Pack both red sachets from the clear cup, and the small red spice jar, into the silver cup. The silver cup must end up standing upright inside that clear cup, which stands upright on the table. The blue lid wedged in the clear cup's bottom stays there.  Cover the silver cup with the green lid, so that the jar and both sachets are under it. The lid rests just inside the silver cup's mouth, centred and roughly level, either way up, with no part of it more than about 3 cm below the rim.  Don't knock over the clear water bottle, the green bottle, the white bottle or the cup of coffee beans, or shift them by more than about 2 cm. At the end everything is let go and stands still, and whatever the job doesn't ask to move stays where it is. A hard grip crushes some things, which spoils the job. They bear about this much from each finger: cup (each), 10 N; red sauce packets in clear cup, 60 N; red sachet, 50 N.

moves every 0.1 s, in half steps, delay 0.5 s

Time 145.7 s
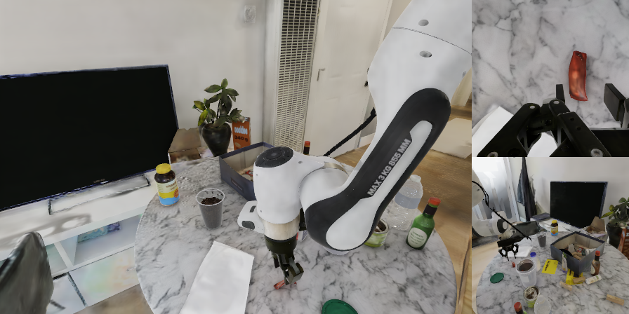C527 R529634344513599505535500406047e598482325

R505522507500486498500
R507534507500488500500
R505540507500490500500
R505540507502492500500
R503530508502492500500
R501524508502492500500
R501520508502492500500
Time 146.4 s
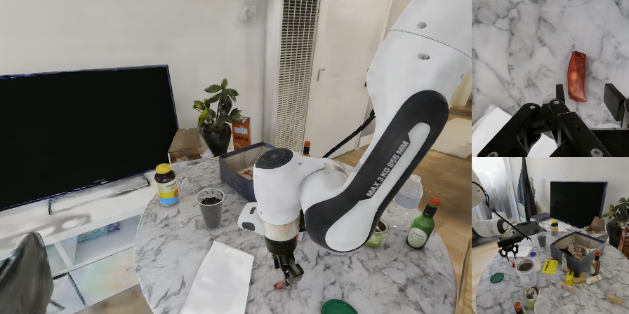C527 R530636344513599505536500407047e597483325

R501518508502492500500
R501520508502494500500
R501514508502494500500
R501512508502494500500
R499510506502494500500
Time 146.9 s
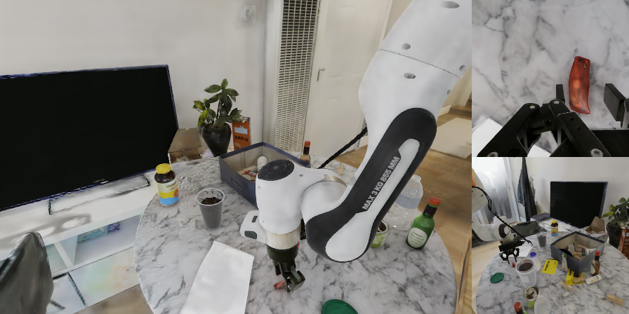C527 R531642344513599504537499407047e594487326

R499506506502492500500
R499504506502492500500
R501502506502492500460
R501502506502494500460
R501502506502494500460
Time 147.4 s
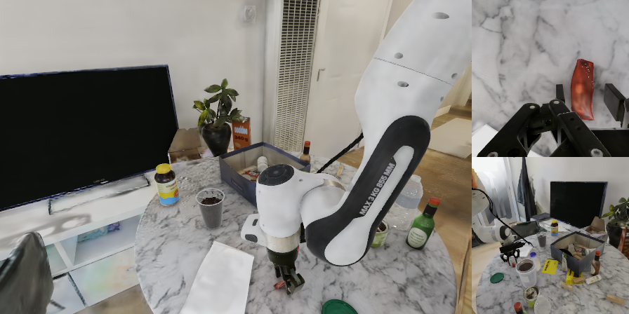C527 R531645345513599504537499407047e593489327

R501502504502494500465
R501500504502496500474
R502502502500498500483
R502502500500498500483
R502502500500500500483
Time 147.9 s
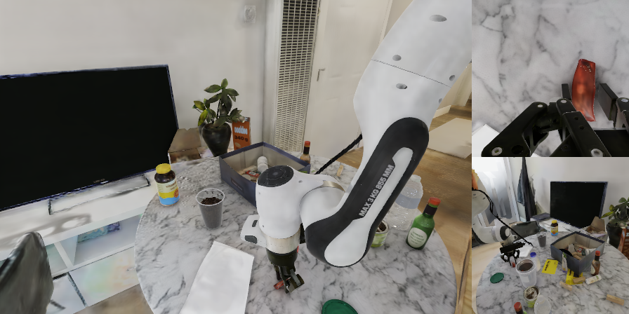C527 R531645345513599505538499408031e593489327

hold
hold
hold
hold
hold
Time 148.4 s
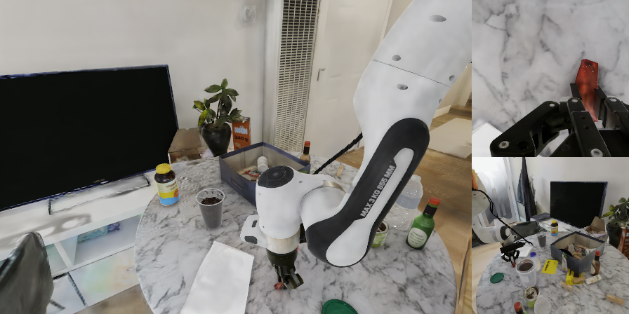C527 R531645345513599506540500408017e595487327

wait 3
R502482500
R502462500
R515422510500496500490
R531384520500492500490
R552356532500488498490
R573340535499486496490
R565374520498490496490
R575380519498490496490
R583386520498488496490
R597384530495486495490
R606380539496486497490
R606394539496488497490
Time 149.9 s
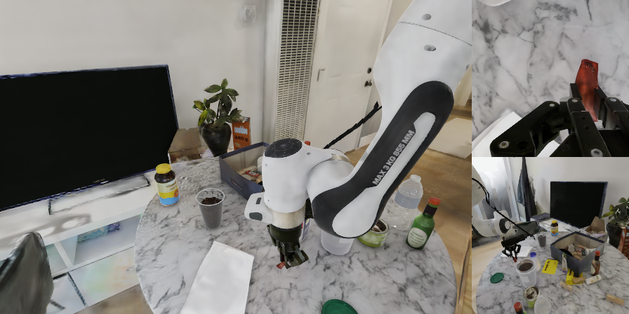C527 R534630352511599507545502411017e602479327

R603410535496490497490
R596426526496490497490
R594444526496490499490
R594456528496490499490
R588464529496492499490
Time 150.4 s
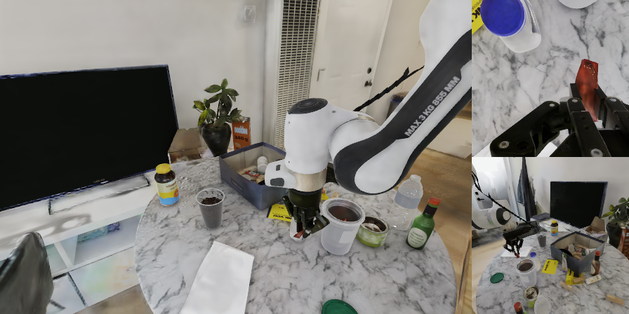C527 R546613361511599509552502415017e617467324

R567468518496494501490
R554476513
R546482510498496502490
R539488509
R536490510498496502490
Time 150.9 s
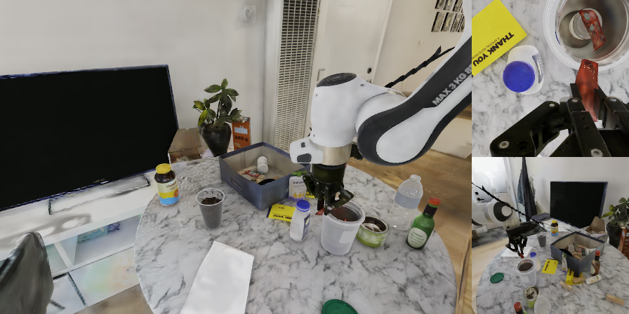C527 R561605371512599509558501418017e629461321

R532488510
R527486509
R525484507499496504490
R523484507
R525484507
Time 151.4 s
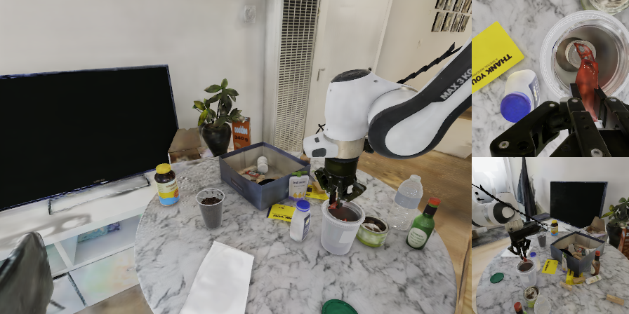C527 R570604375513599509560500420017e633460320

R523484505
R516482500
R512482496
R507480495
R507480495
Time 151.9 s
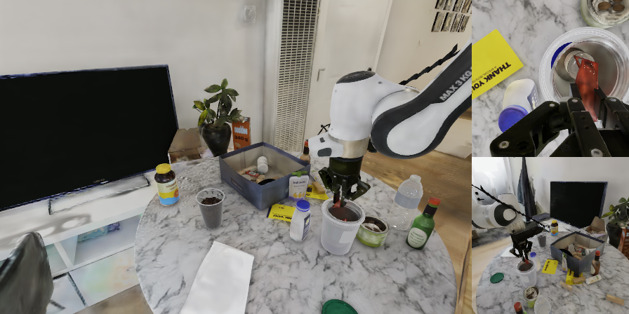C527 R574605378512599508561499421017e634460321

R507480495
R507482495
R505486493
R503492494
R501498496
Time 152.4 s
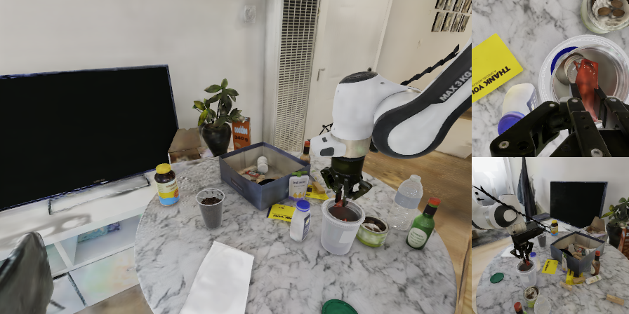C527 R576605379512599508562499421017e635459321

hold
R498504500
R498504500
R498504500
R498504500
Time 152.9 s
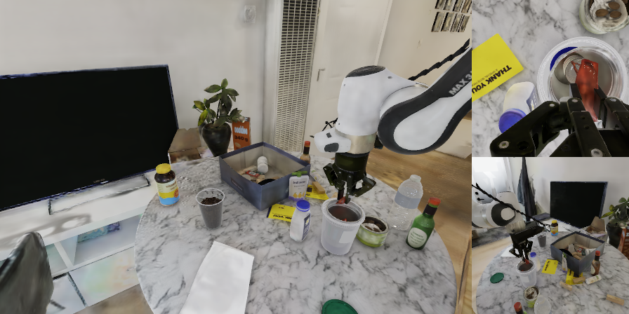C527 R577603378510599509562501421017e637458319

R498504500
R498504500
R498504500
hold
hold
R497500504
R497498504
R499498504
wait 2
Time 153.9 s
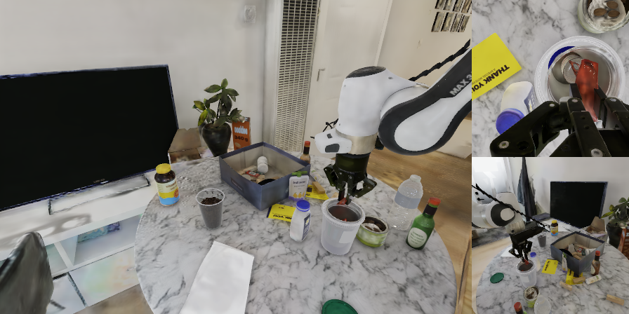C527 R577603378510599508562500422017e637458319

hold
hold
R498516502
R497532504
R497548504
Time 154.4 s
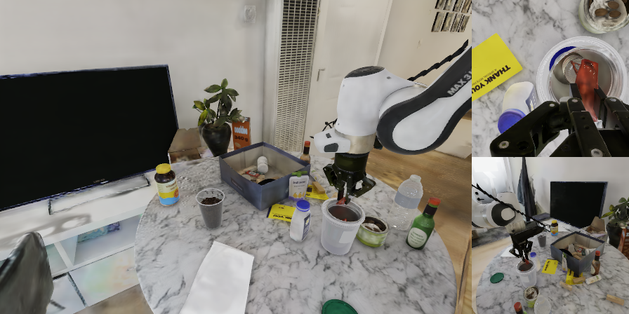C527 R577603378511599508562500421017e637459319

R495556507
R493556507
R493548509
R493538511506498501490
R493530511506500501490
R493526511506500503490
R495524511506500503490
R495522511506500503490
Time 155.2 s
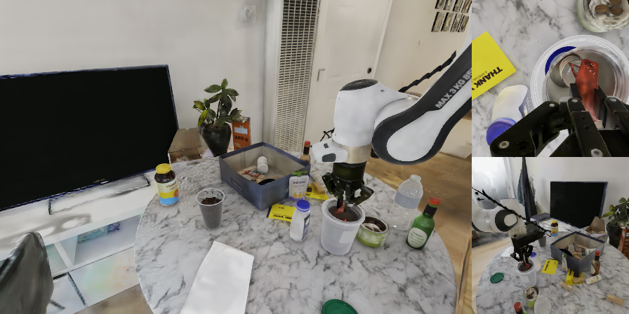C527 R577611377512599506562497422017e632461323

R497520510506502503490
R497516510506502503490
R497512510506502503490
R497508510506500503490
R497504510506500503514
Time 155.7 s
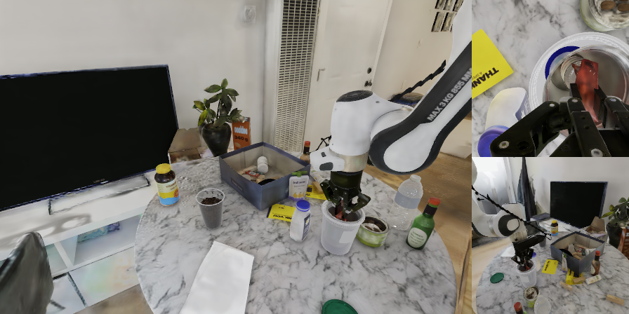C527 R577616377513599506563497422017e629463327

R497502510506500503512
R497502510506502503512
R497502510506502503505
R499502506506500503500
hold
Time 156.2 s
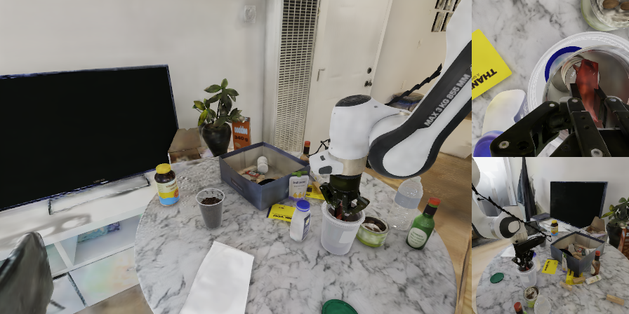C527 R577618377513599506563496422017e627464328

R499502496
R501500494
R501500494
R501498494
R501498496
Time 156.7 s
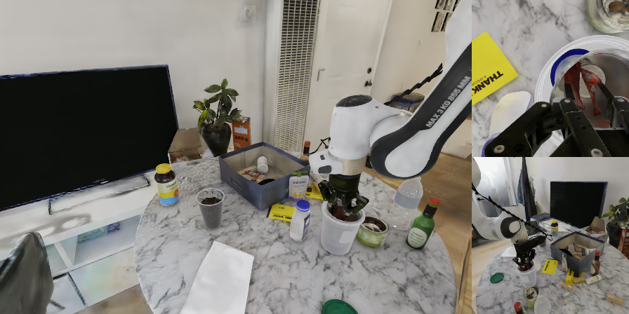C527 R576618379512599508562499422029e627464329

hold
hold
R502496502
R502496500
hold
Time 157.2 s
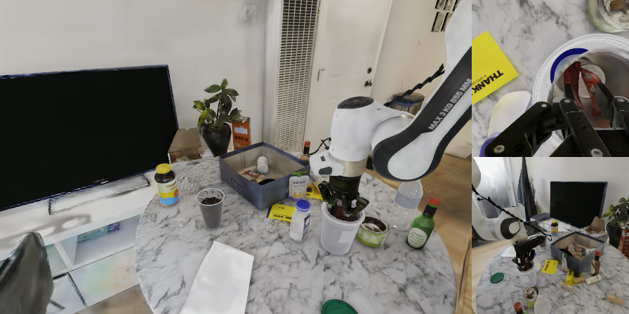C527 R576619379511599509563500422029e627464329

hold
hold
hold
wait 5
R500470500
R500438502
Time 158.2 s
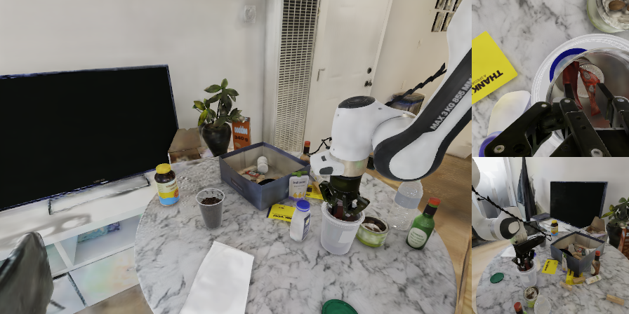C527 R576618379511599509563500422029e627464328

R500410500
R503390496
R495418462494500501500
R487452431492500501500
R482486408490500501500
R477508398490502501540
R473516397490504501540
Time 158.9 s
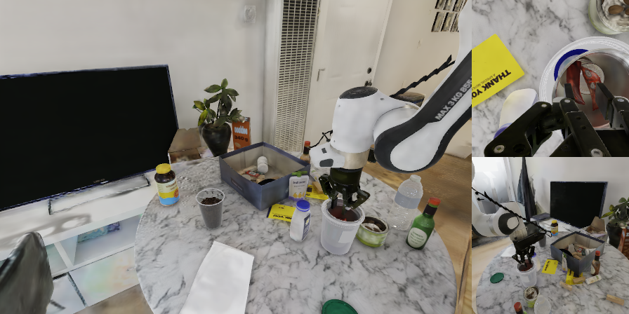C527 R576609380511599511562502421029e632461324

R469518403492506503540
R468520407493506505540
R466524408495508505540
R466526412495508505531
R464532412495508505523
